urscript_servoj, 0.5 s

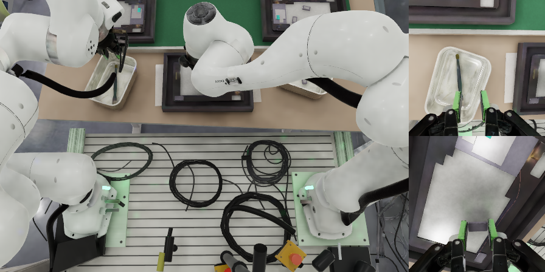R joints 27 7 24 -127 -5 134 120, 339 14 50, 1 0 -100, -89 -45 -1, 28. L joints 0 -36 -19 -153 -11 128 -11, 378 286 159, 17 0 -99, 1 -100 0, 27. Camera -144 10 973, 31 0 -95, 0 -100 0
servoj([0.4748, 0.1281, 0.4267, -2.2114, -0.0908, 2.3315, 2.0903]) # right
rq_move(167) # right
servoj([-0.0014, -0.6283, -0.3389, -2.6775, -0.1866, 2.2425, -0.1911]) # left
rq_move(170) # left

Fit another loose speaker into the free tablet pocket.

servoj([0.4524, -0.1557, 0.3994, -2.4835, 0.0516, 2.3552, 1.1480]) # right
rq_move(255) # right
rq_move(171) # left
